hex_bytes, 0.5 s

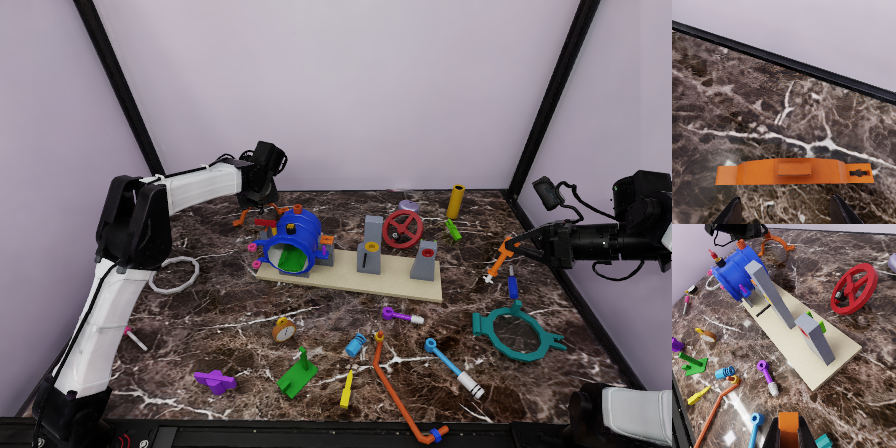R 311 416 428, -75 47 47, 65 39 66, 9. L -240 537 758, -29 66 69, 92 0 40, 54. Camera 634, -1 65 76, 100 2 0

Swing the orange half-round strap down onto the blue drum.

7FD8058007F87FA801FFF7FD7EC8E27FF80C8006EE
